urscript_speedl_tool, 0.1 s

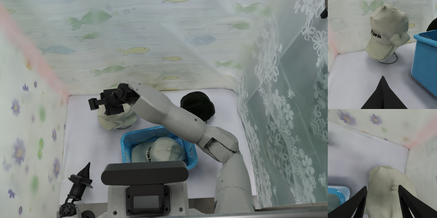R -248 1076 423, -58 81 2, -28 -22 93, 51. L -340 1253 207, 29 11 95, 96 1 -29, 0. Camera 1408, 0 93 36, 100 0 0

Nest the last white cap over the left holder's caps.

speedl(in_tool([-0.064, -0.110, -0.079, -0.36, 0.19, 0.31]), a=5) # right
rq_move(109) # right
speedl(in_tool([0.000, 0.000, 0.000, 0.00, 0.00, 0.00]), a=5) # left
rq_move(255) # left
